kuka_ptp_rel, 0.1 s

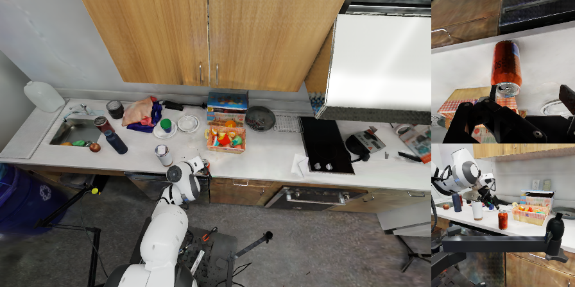R joints 0 -3 15 -139 -27 165 36, 571 163 349, 50 1 -86, -7 100 -2, 88. Camera 188 -96 1340, 49 18 -85, 36 -93 1

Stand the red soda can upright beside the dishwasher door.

PTP_REL {A1 0.13, A2 0.41, A3 -0.53, A4 0.38, A5 1.32, A6 -0.13, A7 -1.86}
